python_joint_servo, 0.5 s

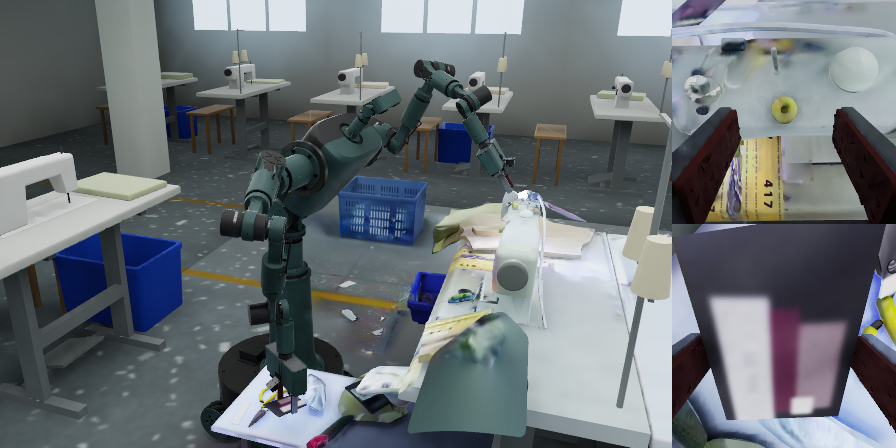R joints 17 28 102 102 -21 -24 74, 392 -540 -191, 0 0 -100, -89 45 0, 66. L joints -101 98 56 -76 40 -54 122, 778 129 295, 56 9 -82, 15 -99 0, 41. Base. Head 5 60. Camera 1149 -1645 806, -45 82 -34, 88 48 0
right.servo_j([0.293, 0.483, 1.784, 1.786, -0.364, -0.424, 1.283])
right.gripper.move(0.066)
left.servo_j([-1.763, 1.718, 0.980, -1.326, 0.690, -0.934, 2.126])
left.gripper.move(0.041)
base.move(0.000, 0.000, 0.000)
head.move(0.089, 1.050)

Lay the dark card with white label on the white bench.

right.servo_j([0.191, 0.506, 1.858, 1.723, -0.403, -0.424, 1.332])
right.gripper.move(0.054)
left.servo_j([-1.728, 1.729, 1.006, -1.335, 0.709, -0.878, 2.109])
left.gripper.move(0.042)
base.move(0.000, 0.000, 0.001)
head.move(0.087, 1.047)
